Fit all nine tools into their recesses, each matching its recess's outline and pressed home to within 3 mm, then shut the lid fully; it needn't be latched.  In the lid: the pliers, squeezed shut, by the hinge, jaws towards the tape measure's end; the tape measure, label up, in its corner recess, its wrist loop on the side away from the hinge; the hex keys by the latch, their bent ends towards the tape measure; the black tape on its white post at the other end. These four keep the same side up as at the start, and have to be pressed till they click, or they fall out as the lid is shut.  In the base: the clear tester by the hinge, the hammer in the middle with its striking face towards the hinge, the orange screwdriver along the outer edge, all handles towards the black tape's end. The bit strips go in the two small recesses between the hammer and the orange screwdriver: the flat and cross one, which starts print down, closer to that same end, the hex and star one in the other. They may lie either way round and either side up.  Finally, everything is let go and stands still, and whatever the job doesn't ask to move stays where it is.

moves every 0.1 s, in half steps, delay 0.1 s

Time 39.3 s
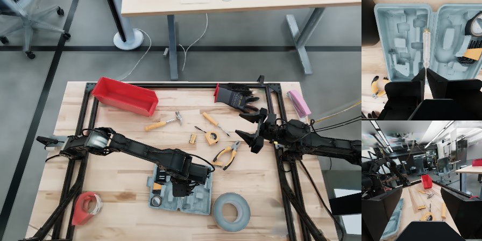C564 R550702344406495534532525592080 L499742298510599500401510507005

L515506462500510500497
L508506480500506500497
L503502490
hold
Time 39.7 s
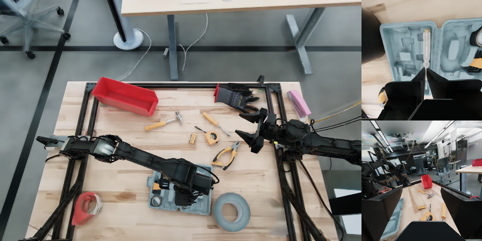C564 R550702344406495534532525592080 L502744292510600499401510512005

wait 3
L502506499
L502512499498498501497
L500518500
L500520500
L500518500
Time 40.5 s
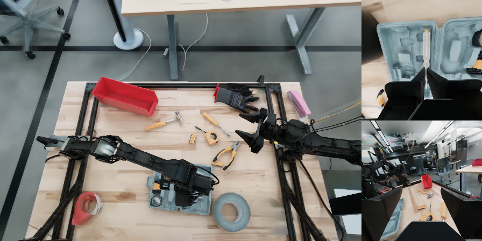C564 R550702344406495534532525592080 L502746292510600499401510513005

L500516500504500499497
L498512501509500499497
L500508500509500499497
L501506502512500499497
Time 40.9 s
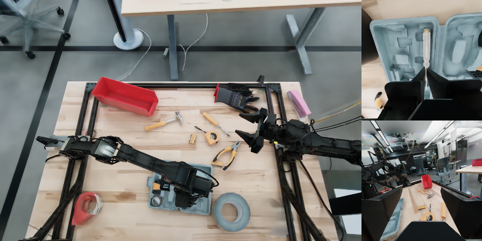C564 R550702344406495534532525592080 L502748291510599502401510513005

L500504500513500498497
L498504501509500499497
hold
L498502501501500502514
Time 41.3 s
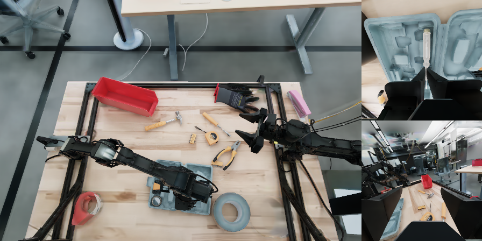C564 R550702344406495534532525592080 L502749292512599509402510514005

L500500500500500500506
hold
hold
hold
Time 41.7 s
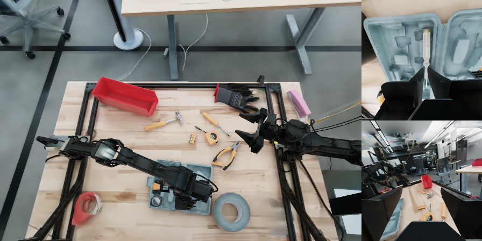C564 R550702344406495534532525592080 L502749292511599509402510514010

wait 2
L500490500488500501500
L499478498476500505500
L498482487481500504491
L497490475493500500491
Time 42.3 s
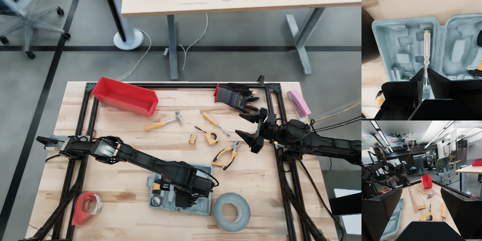C564 R550702344406495534532525592080 L502747291510600500401510512006

L495498472
L498500484
L500506493
L500512497
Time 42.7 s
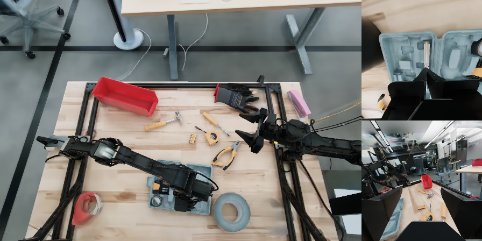C564 R550702344406495534532525592080 L501746287510599498401510513000

L500518500
L500518503
L501514502
L500508500
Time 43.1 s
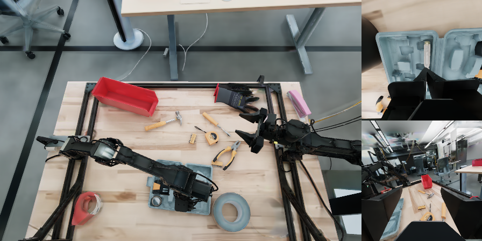C564 R550702344406495534532525592080 L502748287510599498401511512000

L498506501
L497492500
L497480500
L498470501501500502540
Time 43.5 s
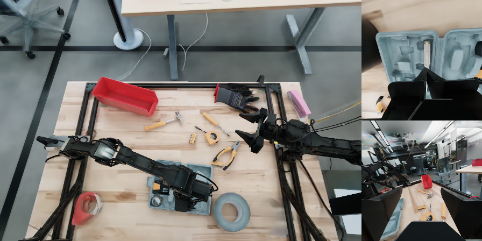C564 R550702344406495534532525592080 L501748287510599498401510512000

L498464501500500500540
L499478498500500500540
L500492500500500500537
L501498502500500500524
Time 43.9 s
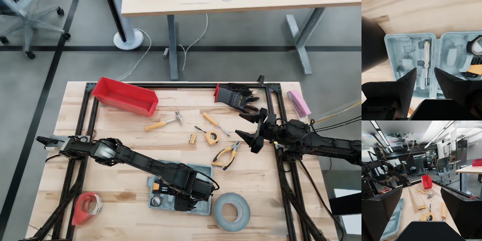C564 R550702344406495534532525592080 L501742287510600498401510512048

L500500503500500500511
hold
hold
hold
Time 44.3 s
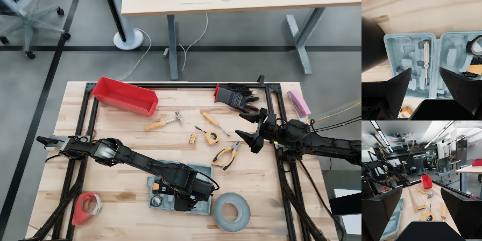C564 R550702344406495534532525592080 L501743287510600498401510512065

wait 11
L488498484500504500500
L457494450500514503500
L412490408502526506500
L370486384503538508500
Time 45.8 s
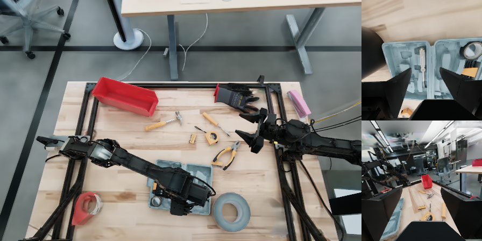C564 R550702344406495534532525592080 L496742281509600499402509519065

L339486382504544509500
L324488400504546509500
L334492427504540509500
L363496453505532506500
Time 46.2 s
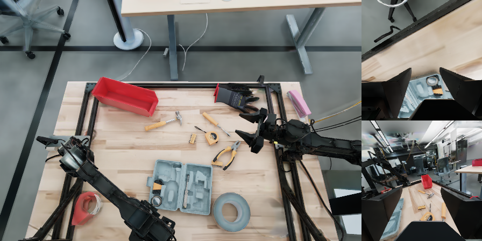C564 R550702344406495534532525592080 L464739259502600500412502547065

L415498478502520503500
L465500493501508502500
L496500501
hold
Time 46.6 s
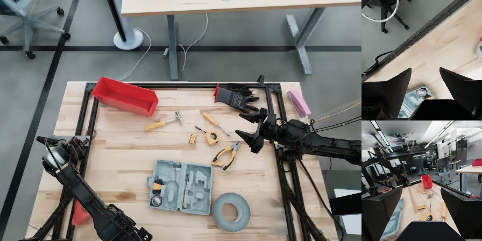C564 R550702344406495534532525592080 L449738255500600501418500557065

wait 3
R499502498502500496500
R496508498506498488500
R492516496514494478500
R488526494520492466500
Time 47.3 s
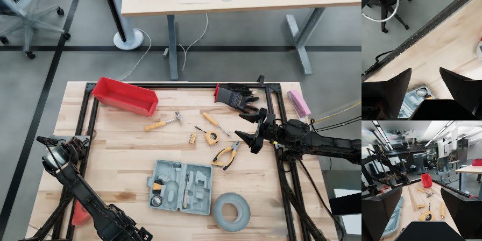C564 R549703344406499533532521592080 L449738255500600501418500557065

R486536491524490458500
R486540488528484450500
R487550485531478443500
R488552484531472441500
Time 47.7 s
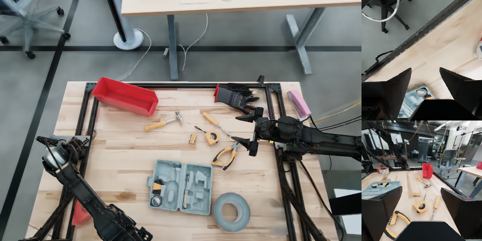C564 R547710342406523526525495597080 L449738255500600501418500557065

R493558483529468437500
R496558481524462438500
R501558477521456440500
R504556478516452444500
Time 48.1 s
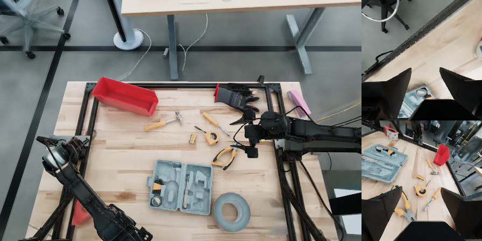C564 R547722338419557512495472596080 L449738255500600501418500557065

R508552477511452447500
R510548476505452452500
R511542475498452457500
R510534480496454464500
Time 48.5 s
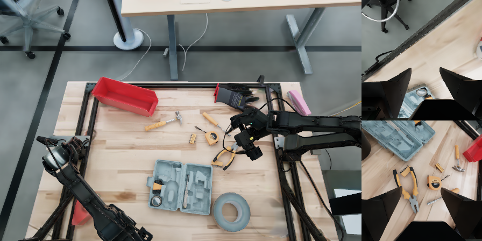C564 R549733333444583493454476586080 L449738255500600501418500557065

R510528480493460470500
R509522481491466477500
R507516485492474481500
R504512492493480487500
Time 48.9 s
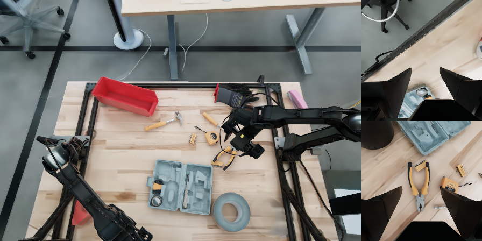C564 R551738330465590476430492571080 L449738255500600501418500557065

R502506496495488494500
R500502497498494497500
hold
hold
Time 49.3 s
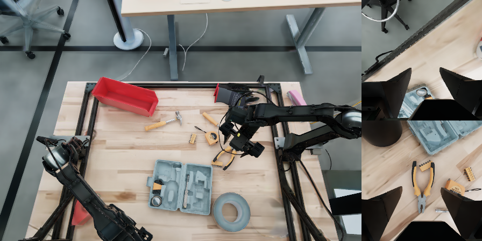C564 R551739329471591470425497566080 L449738255500600501418500557065

hold
hold
hold
R499504508498504501484
R497508517498506501484
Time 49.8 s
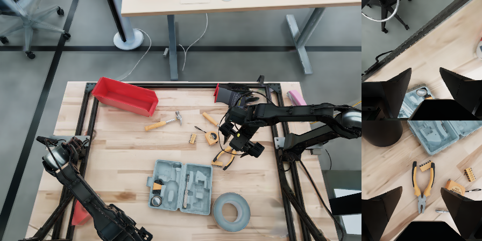C564 R551739329471591470425498566077 L449738255500600501418500557065

R498518511498504501490
R500526503
R500530500
R498522501
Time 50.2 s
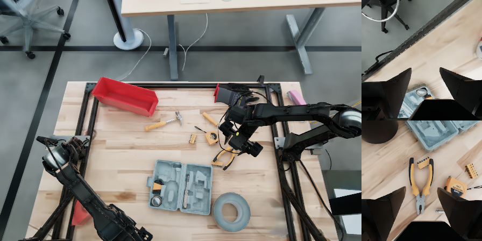C564 R551743331470591471426498568065 L449738255500600501418500557065

R500522500
R500526500
R500530500
R500530500
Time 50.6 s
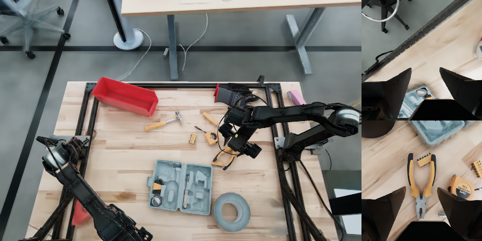C564 R551748331470591470426498568065 L449738255500600501418500557065

R500522500
R500516500
R498512501
R502512499
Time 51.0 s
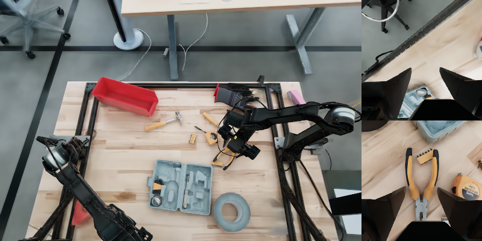C564 R551752331470591470426498568065 L449738255500600501418500557065

R502508499
R502506499500500500467
R500504500500500500468
R500502500500500500479
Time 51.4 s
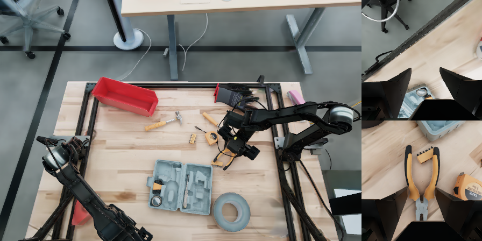C564 R551753330470591470426498568050 L449738255500600501418500557065

R501502502500500500488
R500496500500500500488
R500492500500500500488
R500456500
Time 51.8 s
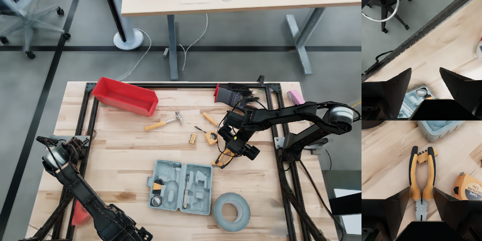C564 R551753331470591470427498568045 L449738255500600501418500557065

R500420500
R500442500
R500480500
hold
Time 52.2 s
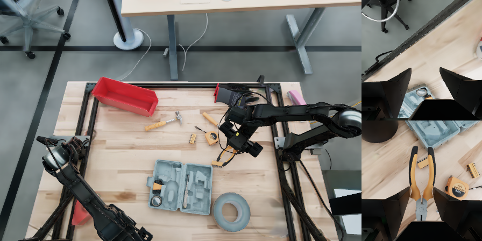C564 R551743331470591470426498568045 L449738255500600501418500557065

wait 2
R497498500
R487492499500498500490
R474486502502494499490
R461482501502492499490
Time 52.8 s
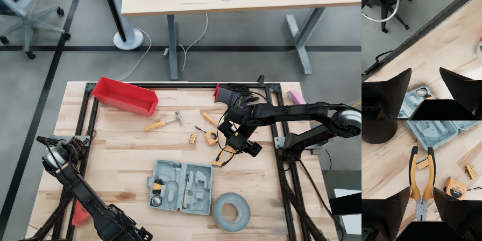C564 R550742331470591470426498567045 L449738255500600501418500557065

R449478497502488499490
R439476494503486500490
R430476491503484498490
R422476487503482498490
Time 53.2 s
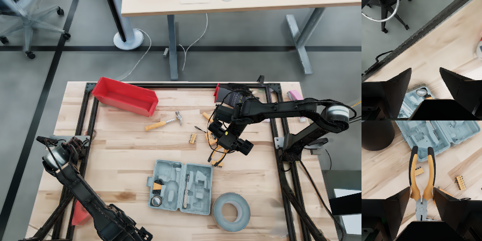C564 R539738330474591469421498561045 L449738255500600501418500557065

R416478479503480498490
R411482473504480499490
R409488467504480499490
R409492460504478499490
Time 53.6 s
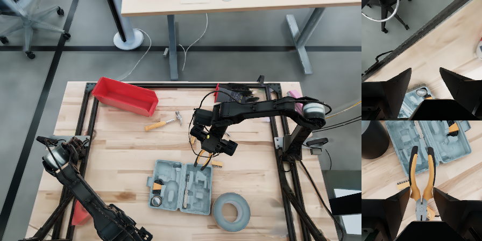C564 R522734326479592468413497549045 L449738255500600501418500557065

R411498456503478498490
R415504448503478498490
R422510443504478499490
R430514440503478500490
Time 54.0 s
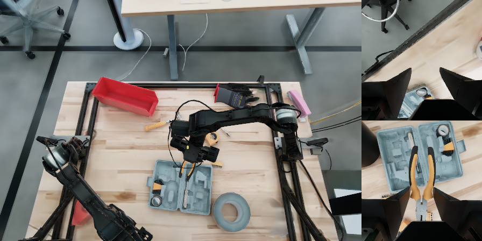C564 R504735316485593467407498536045 L449738255500600501418500557065

R440520440504480499490
R447522440504482499490
R456524443504484499490
R464522447502484499490
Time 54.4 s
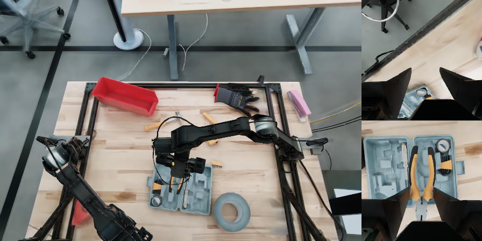C564 R493739304490594468403497522045 L449738255500600501418500557065

R472520454502488499490
R479516461503490500490
R486514473503492500490
R493508483
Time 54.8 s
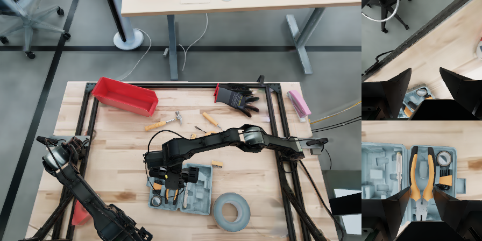C564 R488744296493595469401497514045 L449738255500600501418500557065

R496504495
hold
hold
hold
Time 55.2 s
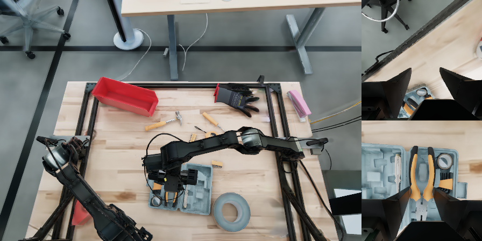C564 R487744294494595469401497513045 L449738255500600501418500557065

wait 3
R496504498497500502490
R492510496495502504490
R490516497
R496518501
R500518500
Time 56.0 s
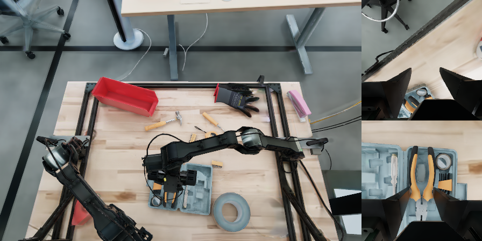C564 R486747294492594467401496513045 L449738255500600501418500557065

R500514500
R500508500
R500504500
R499504498500500500514
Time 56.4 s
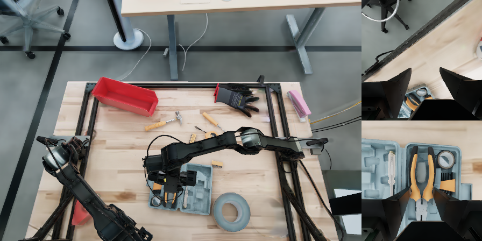C564 R486749294492594467401496513045 L449738255500600501418500557065

R500504500499500498505
hold
R503504500
R503486500
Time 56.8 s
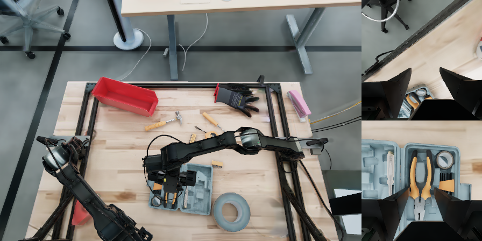C564 R486749294492594467401496514050 L449738255500600501418500557065

R503470500
R502474503500500500471
R504486505500500500471
R501500504500500500481
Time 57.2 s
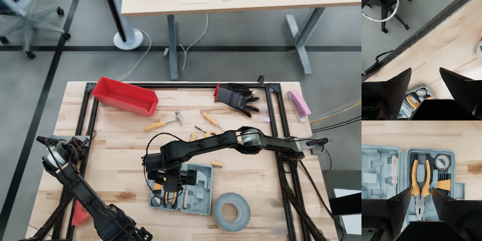C564 R486745294492594467401496514032 L449738255500600501418500557065

R499500506
R501506504
R500514503
R500518500
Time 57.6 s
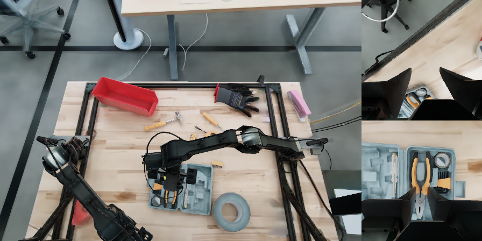C564 R486746295492594467401496514021 L449738255500600501418500557065

R499518498
R500518500
R502518499
R503514498
